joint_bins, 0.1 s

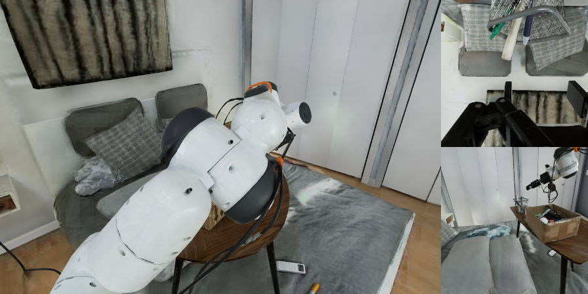R joints -50 42 64 -89 32 136 -92, 773 128 194, 34 82 -46, -92 38 -1, 64. Camera -52 -343 590, 72 53 -45, 57 -82 -5

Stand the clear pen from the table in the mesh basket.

128 128 128 128 129 128 128 186
